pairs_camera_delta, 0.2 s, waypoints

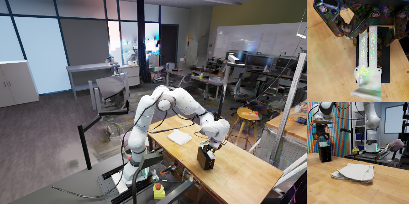R 445 400 1207, -5 77 63, -98 7 -17, 64. Camera 1000, 0 -92 -40

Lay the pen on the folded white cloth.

position x=+0 y=-10 z=-6 rotation rx=+0.0 ry=+0.0 rz=+0.1 grip=-1
